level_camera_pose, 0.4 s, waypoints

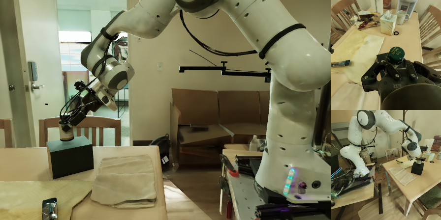R -386 255 815, -69 68 -25, -35 -1 94, 50. Camera 434, 0 22 98, 100 -2 0
R404564454431568475465499594050

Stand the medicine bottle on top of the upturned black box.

R405563454430567475467500594011
